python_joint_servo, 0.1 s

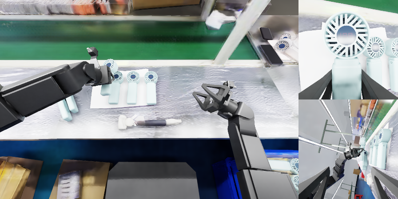R joints 2 12 -5 -84 -110 17 67, 497 -167 131, 50 85 19, 20 11 -97, 74. L joints 42 -44 -66 99 84 43 -35, 589 207 84, 50 -24 -83, -3 -96 26, 44. Torso joints 62. Base. Camera 217 26 549, 50 0 -87, 0 -100 0
right.servo_j([0.034, 0.207, -0.091, -1.470, -1.914, 0.299, 1.164])
right.gripper.move(0.074)
left.servo_j([0.726, -0.774, -1.149, 1.736, 1.461, 0.753, -0.603])
left.gripper.move(0.044)
torso.move(0.062)
base.move(0.000, 0.000, 0.000)

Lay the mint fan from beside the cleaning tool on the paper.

right.servo_j([0.039, 0.209, -0.092, -1.470, -1.914, 0.299, 1.164])
right.gripper.move(0.075)
left.servo_j([0.773, -0.809, -1.250, 1.736, 1.359, 0.810, -0.663])
left.gripper.move(0.000)
